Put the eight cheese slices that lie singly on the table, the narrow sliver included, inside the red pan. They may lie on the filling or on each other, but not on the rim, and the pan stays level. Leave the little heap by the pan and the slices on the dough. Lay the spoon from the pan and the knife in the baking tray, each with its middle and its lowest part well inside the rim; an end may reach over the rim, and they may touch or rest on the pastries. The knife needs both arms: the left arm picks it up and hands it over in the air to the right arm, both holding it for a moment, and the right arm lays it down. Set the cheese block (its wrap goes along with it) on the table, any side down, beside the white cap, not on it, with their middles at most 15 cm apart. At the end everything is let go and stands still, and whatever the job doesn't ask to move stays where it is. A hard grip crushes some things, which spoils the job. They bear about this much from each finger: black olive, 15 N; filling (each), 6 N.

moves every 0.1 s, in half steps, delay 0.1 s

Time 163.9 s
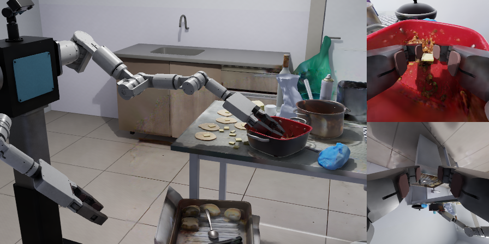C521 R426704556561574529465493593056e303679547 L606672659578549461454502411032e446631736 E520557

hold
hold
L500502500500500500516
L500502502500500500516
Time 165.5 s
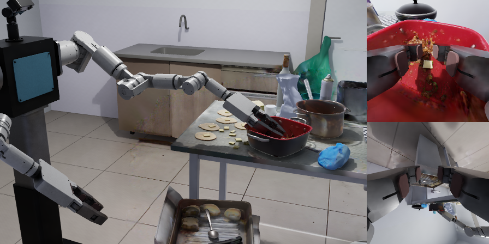C521 R426704556561574529465493593056e303679547 L607672660578549461454502411043e446631736 E520557

hold
hold
L500502500500500500508
hold
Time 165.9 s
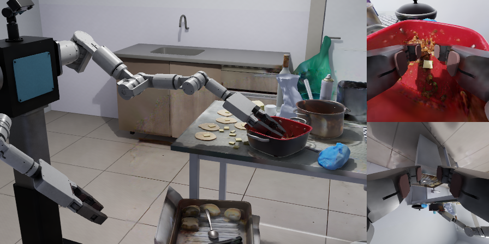C521 R426704556561574529465493593054e303679547 L607672660578549461454502411047e446631736 E520557

hold
L500500500500500500505
L500500500500500500505
R500500500500500500505
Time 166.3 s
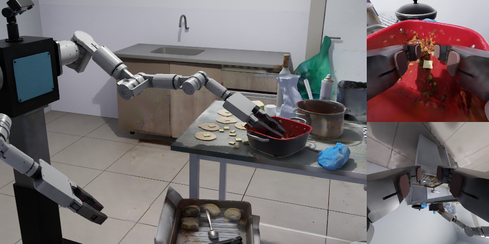C521 R426704556561574529465493593056e303679547 L607672660578549461454502411046e446631736 E520557

hold
L500502500500500500509
R500500500500500500506
hold
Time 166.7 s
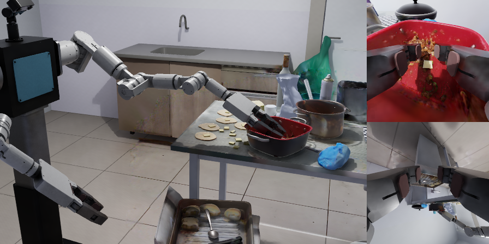C521 R426704556561574529465493593058e303679547 L607672659578549461454502411043e446631736 E520557

L500500500500500500507
R500502500500500500506
hold
hold
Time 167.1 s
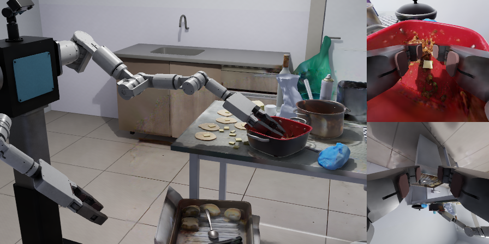C521 R426704556561574529465493593055e303679547 L607672659578549461454502411041e446631736 E520557

L500500500500498500506
hold
hold
L500502500500500500509
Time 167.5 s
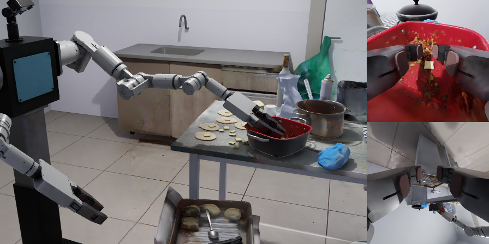C521 R426704556561574529465493593055e303679547 L607671660579548462455503411043e446631736 E520557

hold
hold
L500500500500500500508
hold
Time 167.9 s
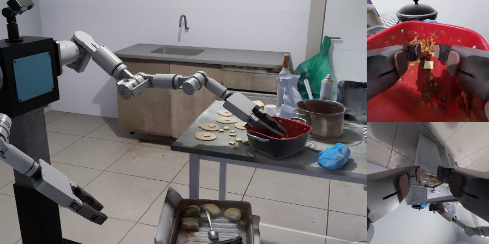C521 R426704556561574529465493593057e303679547 L607671660579548462455503411047e446631736 E520557

hold
L500500500500500500505
R500500500500500500505
hold
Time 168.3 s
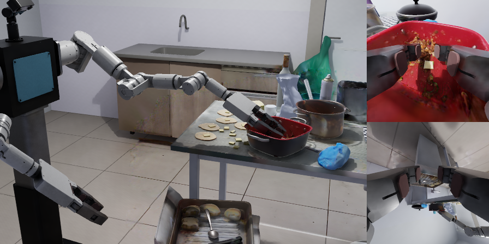C521 R426704556561574529465493593058e303679547 L607671660579548462455503411045e445631736 E520557

L488494507500498500500
R500500500500500500506 L479488511500496500508
L459474521500490498500
L442464530500484498500
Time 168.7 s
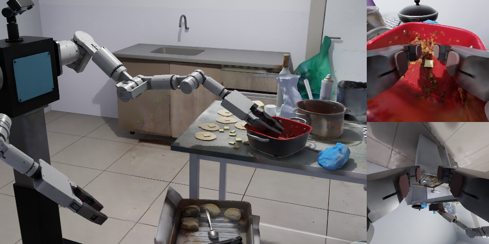C521 R426704556561574529465493593055e303679547 L604669662580548464457503410042e443636735 E520557

R500502500500500500506 L424456537500480498509
L414448541500478498500
L410444542498478498500
L410442542498478498505e465538490
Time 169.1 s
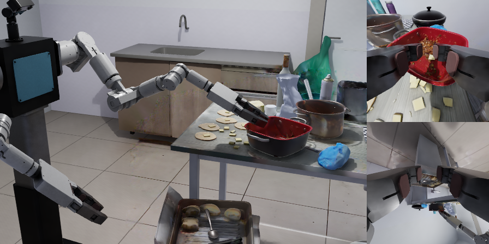C521 R426704556561574529465493593055e303679547 L588658671585547477472504404042e433649731 E520557

L408446542498478496505e474532498
L409446544500478496500
L421502549500480494511
L433546550499482490516e442572538
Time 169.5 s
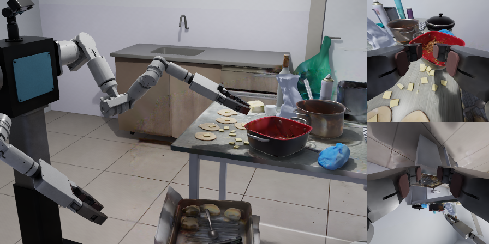C521 R426704555561574529465493593057e303679547 L570647681589544491489503401047e425656730 E520557

L456600537499488492508e446576566
L485614523501494492515
R500500500500500500505 L506614506
L519602491502498498507
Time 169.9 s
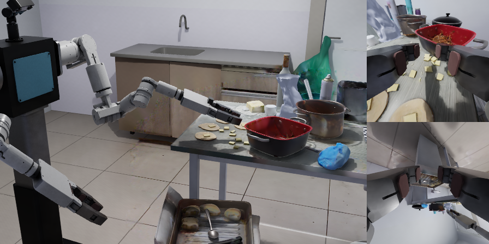C521 R425704555561574529465493593057e303679547 L563666687592539498497503400059e414669738 E520557

L519568491
R500500500500500500506 L510546495e508504526
L504520498500500500507e511500521
L502502500
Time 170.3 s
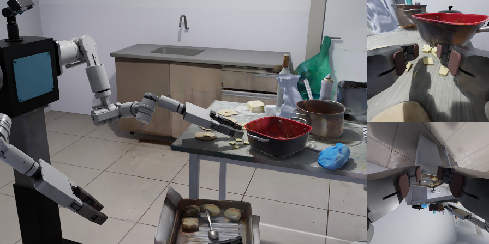C521 R426704556561574529465493593055e303679547 L566678686593537499498503400062e412672742 E520557

R500500500500500500505
hold
L502500500500500500506
R500502500500500500506 L500502500
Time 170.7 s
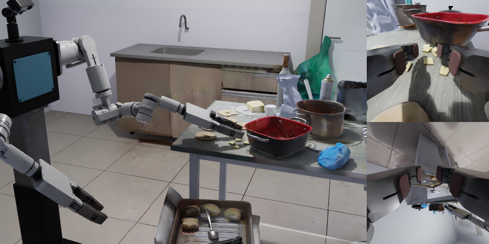C521 R426704556561574529465493593055e303679547 L566678686593537499498503400060e413671743 E520557

hold
L500500500500500500507
R500500500500500500505
hold
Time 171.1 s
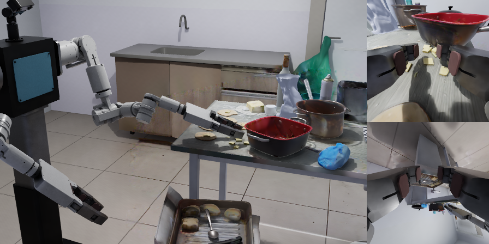C521 R426704556561574529465493593058e303679547 L566678686593537499498503400057e413671743 E520557

L500502500500500500508
hold
hold
L500500500500500500507
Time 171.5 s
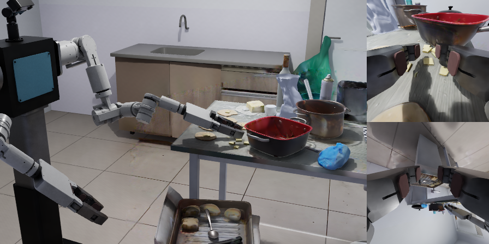C521 R426704556561574529465493593056e303679547 L566678686593537499498503400057e413671743 E520557

hold
hold
hold
L500500502500500500506
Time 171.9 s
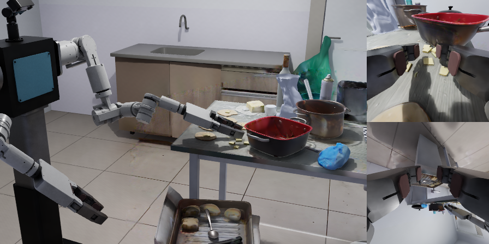C521 R426704556561574529465493593054e303679547 L566678686593537499498503400060e413671743 E520557

hold
hold
L500500500500500500507
R500500500500500500506
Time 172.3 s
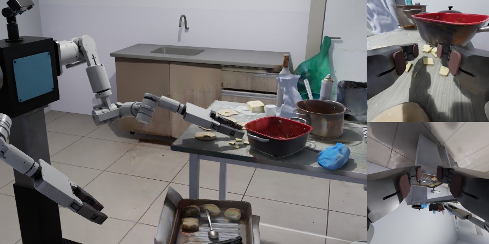C521 R426704556561574529465493593056e303679547 L566678686593537499498503400061e413671743 E520557

hold
L500502500500500500509
R500500500500500500505
hold
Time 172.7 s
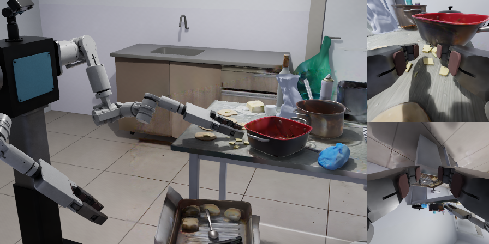C521 R426704556561574529465493593058e303679547 L566678686593537499498503400057e413671743 E520557

L500500500500500500507
R500502500500500500506
hold
L500500500500500500506
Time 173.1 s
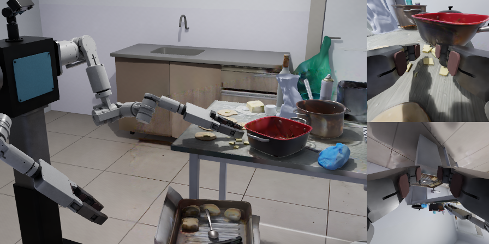C521 R426704556561574529465493593054e303679547 L566678686593537499498503400057e413671743 E520557

R500500500500500500506
hold
L500500500500500500505
R500500500500500500506
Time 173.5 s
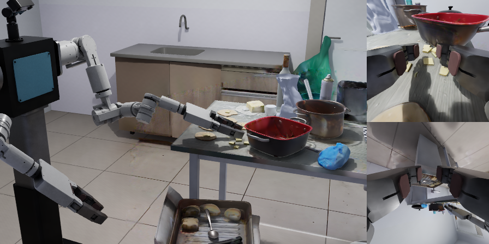C521 R426704556561574529465493593055e303679547 L566678686593537499498503400061e413671743 E520557

hold
hold
R500502500500500500506 L500502500500500500507
hold
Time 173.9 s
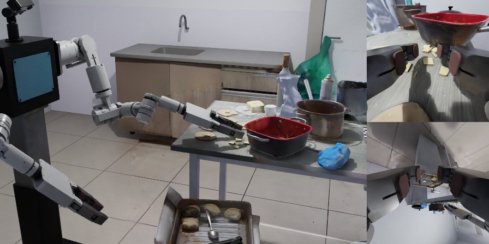C521 R426704556561574529465493593057e303679547 L566678686593537499498503400063e413671743 E520557

hold
L500500500500500500508
hold
hold
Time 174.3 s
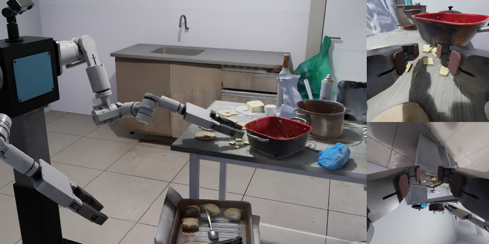C521 R426704556561574529465493593056e303679547 L566678686593537499498503400057e413671743 E520557

L500500500500500500507
hold
hold
hold
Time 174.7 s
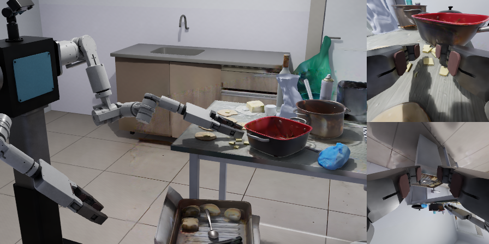C521 R426704556561574529465493593054e303679547 L566678686593537499498503400056e413671743 E520557

R500500500500500500505 L500502500500500500506
hold
hold
R500500500500500500505 L502500500500500500508
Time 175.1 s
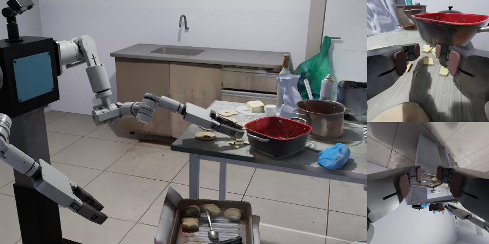C521 R426704556561574529465493593056e303679547 L566678686593537499498503400059e413672744 E520557

L500512498500506500495
L500524496500512498500
R500500500500500500506 L500526500502508500510
L498522504
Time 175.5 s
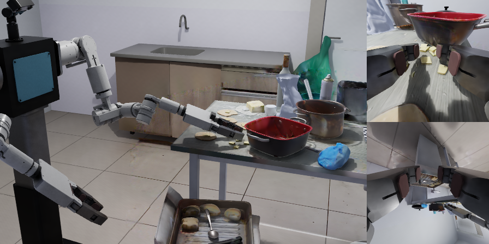C521 R426704555561574529465493593058e303679547 L566681685593537494493503400058e412673747 E520557

L500514502
R500502500500500500505 L500514500500500500509
L500514500
L500512500
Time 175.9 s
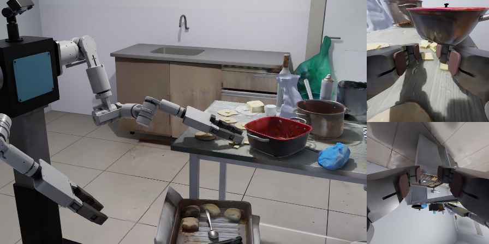C521 R426704556561574529465493593055e303679547 L566683685593537494492503400054e412673748 E520557

L500506500500500500507
hold
hold
hold
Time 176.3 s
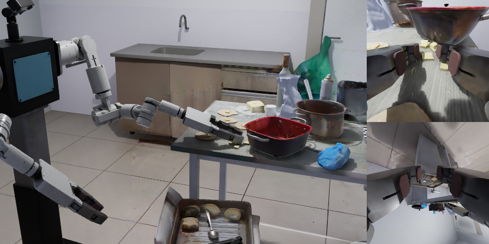C521 R426704556561574529465493593054e303679547 L566684685593536494492503400056e411674749 E520557

hold
hold
hold
R500500500500500500506
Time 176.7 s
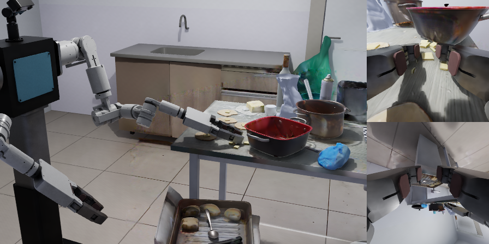C521 R426704556561574529465493593055e303679547 L566684685593536494492503400056e411674749 E520557

hold
hold
R500500500500500500506 L500502500500500500480
L500502500500500500480
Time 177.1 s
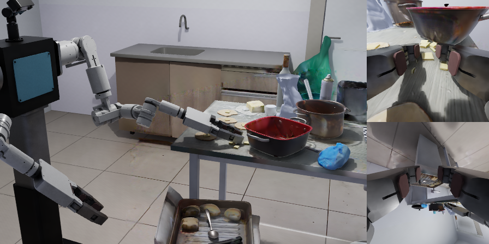C521 R426704556561574529465493593057e303679547 L566684685593536494492503400046e411674749 E520557

L500502500500500500511
R500502500500500500505
L500498500500500500508
hold
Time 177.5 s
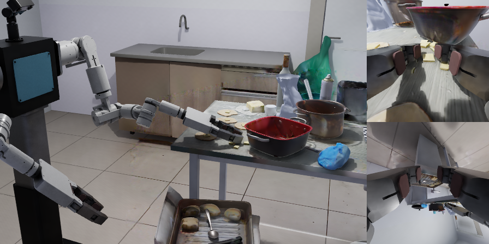C521 R426704556561574529465493593054e303679547 L566684685593536494492503400037e411674749 E520557

R500500500500500500506
hold
hold
R500500500500500500506
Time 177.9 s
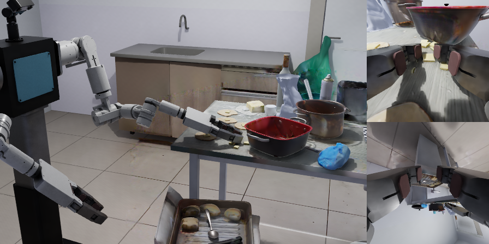C521 R426704556561574529465493593055e303679547 L566684685593537494492503400036e411674749 E520557

hold
hold
R500500500500500500506
hold
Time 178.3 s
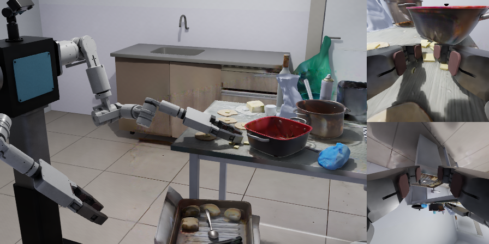C521 R426704556561574529465493593058e303679547 L566684685593537494492503400036e411674749 E520557

hold
R500502500500500500505
hold
hold
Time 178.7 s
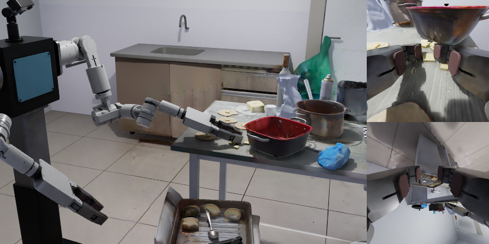C521 R426704556561574529465493593056e303679547 L566684685593537494492503400036e411674749 E520557

hold
hold
hold
hold
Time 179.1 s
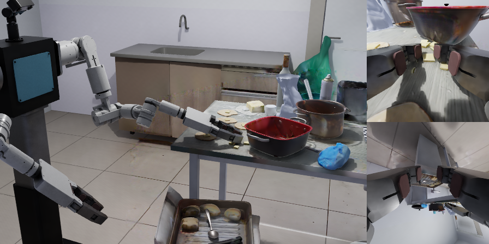C521 R426704556561574529465493593054e303679547 L566684685593537494492503400036e411674749 E520557

hold
hold
hold
R500500500500500500505
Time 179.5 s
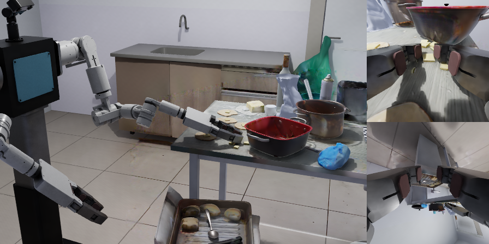C521 R426704556561574529465493593056e303679547 L566684685593537494492503400036e411674749 E520557

hold
hold
R500500500500500500506
hold
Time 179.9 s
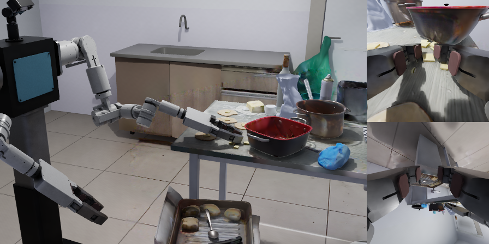C521 R426704556561574529465493593057e303679547 L566684685593537494492503400036e411674749 E520557

hold
R500502500500500500506
hold
hold
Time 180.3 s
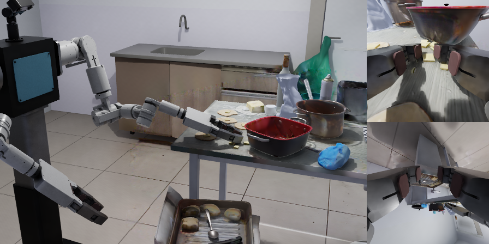C521 R426704556561574529465493593055e303679547 L566684685593537494492503400036e411674749 E520557

hold
hold
hold
hold
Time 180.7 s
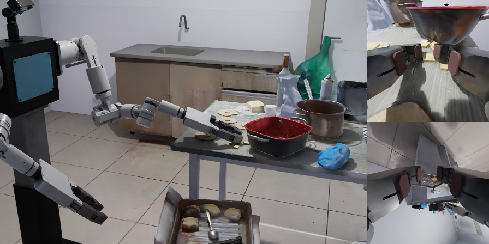C521 R426704556561574529465493593055e303679547 L566684685593537494492503400036e411674749 E520557

hold
hold
hold
hold
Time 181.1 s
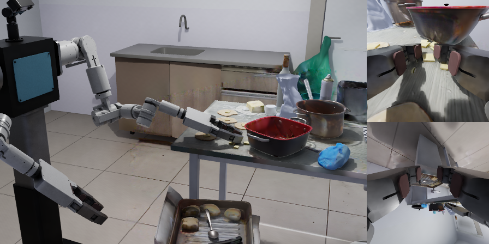C521 R426704556561574529465493593057e303679547 L566684685593537494492503400036e411674749 E520557

L500492500
L500480500
L500466500
L500456498
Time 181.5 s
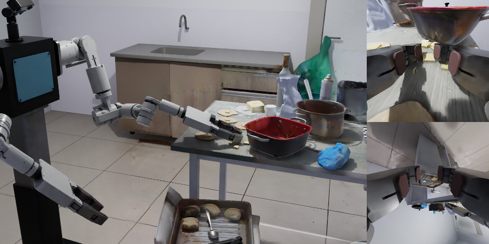C521 R426704556561574529465493593057e303679547 L566683686593537495493504400036e412673748 E520557

L502456498
L502460498
L500476500
L500492498
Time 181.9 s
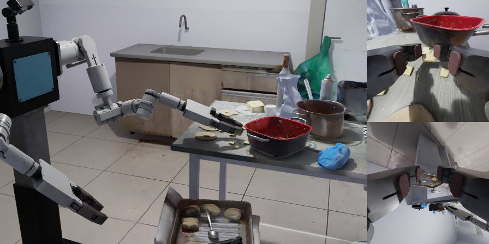C521 R426704556561574529465493593054e303679547 L566674686593537495493504400036e414672747 E520557

R500500500500500500506
hold
hold
R500500500500500500506
